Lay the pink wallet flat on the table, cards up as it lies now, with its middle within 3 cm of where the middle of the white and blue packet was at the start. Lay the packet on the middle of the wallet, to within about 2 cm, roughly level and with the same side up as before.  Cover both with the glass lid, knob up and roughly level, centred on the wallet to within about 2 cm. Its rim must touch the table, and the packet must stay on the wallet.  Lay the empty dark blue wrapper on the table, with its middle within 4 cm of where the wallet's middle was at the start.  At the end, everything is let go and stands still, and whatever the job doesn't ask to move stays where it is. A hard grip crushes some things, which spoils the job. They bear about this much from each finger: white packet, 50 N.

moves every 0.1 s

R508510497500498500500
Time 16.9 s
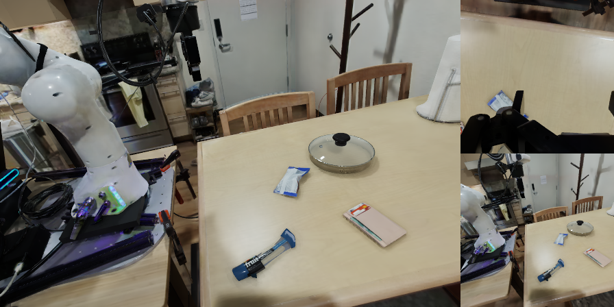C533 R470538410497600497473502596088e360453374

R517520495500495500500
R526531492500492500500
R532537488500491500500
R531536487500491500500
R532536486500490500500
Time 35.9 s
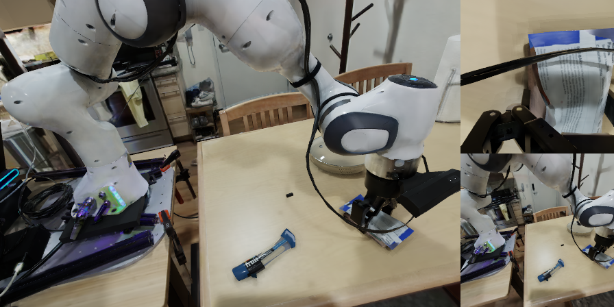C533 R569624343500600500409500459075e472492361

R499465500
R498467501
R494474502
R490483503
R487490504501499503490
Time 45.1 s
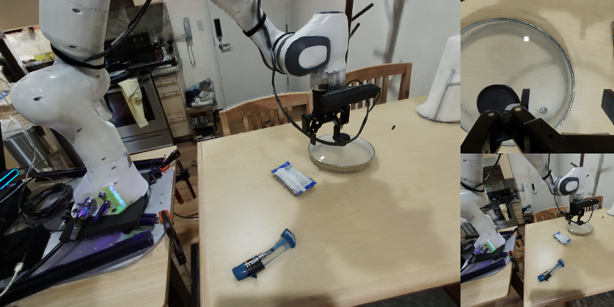C533 R560600406503600498403502475076e461469386

R536505519502505503500
R533505518503505503500
R529505516503504503500
R526505514503504503500
R523505513502503503500
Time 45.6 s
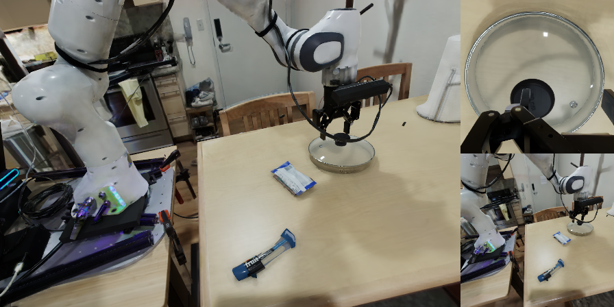C533 R569600411502600498402502480076e466476389

R520505512502503503500
R518505511502503503500
R516504510502502503500
R515504509503502503500
R515504509503502502500
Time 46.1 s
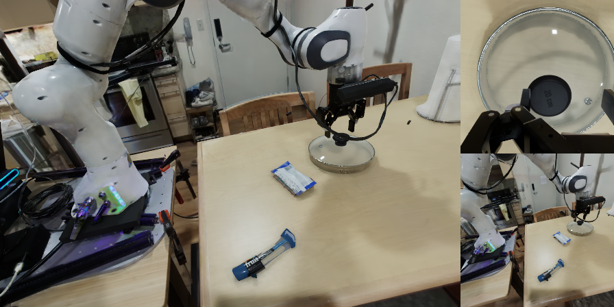C533 R574600413502600498402502482076e469480390

R512504508503502502500
R509504507503502503500
R506504506502501503500
R506504506502501503500
R505504506502501503500
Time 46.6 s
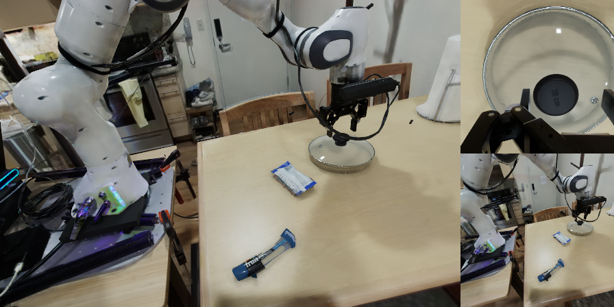C533 R576600414502600498402502483076e470481391

R505504505502501503500
R506503504502501502500
R506501503
R505499501
R503498501
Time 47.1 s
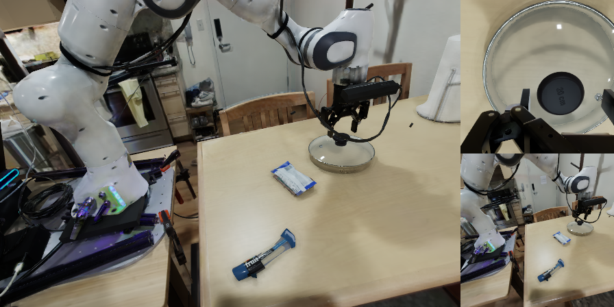C533 R577601415500600500401500485076e471484391

R501498500
hold
R498499499
R498500499
R498500499
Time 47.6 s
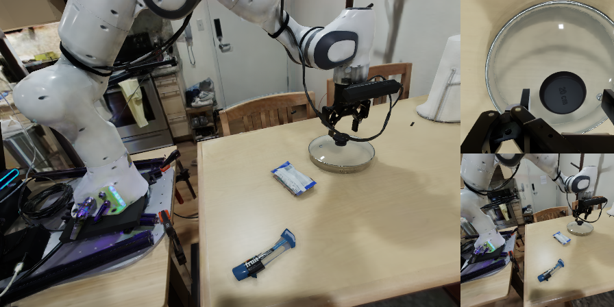C533 R577601415500600500401500484076e472485391

R498500499
R498500500
R498500500
R498500500
R498500500
R498500500
R498499500
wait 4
R501503502
R503508505
R503513505
R504517504
R505520502
